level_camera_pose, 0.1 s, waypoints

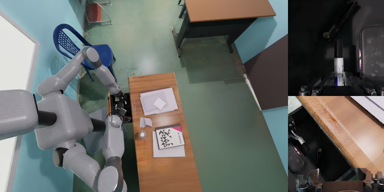R -147 1056 141, 15 95 28, 87 0 -48, 68. L -199 1288 328, 21 97 -15, -97 19 -13, 16. Camera 1364, 1 96 29, 100 -1 0
R463764285515595528587500452068 L450822332521597485403519487016

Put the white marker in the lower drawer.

R466759284515595527587501451087 L449834332521597485403519487000
